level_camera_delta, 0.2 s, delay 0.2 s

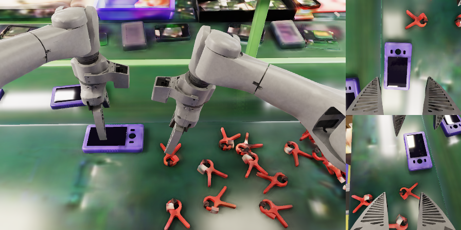R -5 677 518, -27 96 3, 12 0 99, 86. L -209 680 584, -1 100 0, 7 0 -100, 118. Camera 813, 0 75 67, 100 0 0

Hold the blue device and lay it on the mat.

R518508502502496498502 L501500499500500500502
